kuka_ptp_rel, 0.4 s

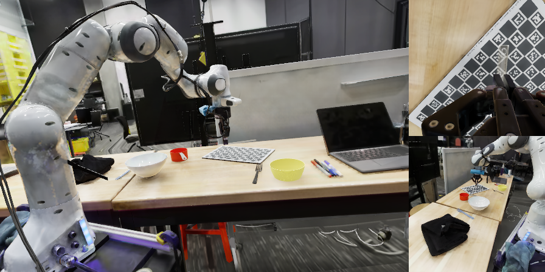R joints -34 39 14 -87 -11 125 44, 657 -269 76, 0 2 -100, 88 48 1, 7. Camera -378 -590 367, 90 37 -23, 35 -93 -12

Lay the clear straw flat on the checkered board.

PTP_REL {A1 0.19, A2 1.81, A3 -0.46, A4 -0.60, A5 -0.31, A6 2.76, A7 0.26}
GRIP(0.0)
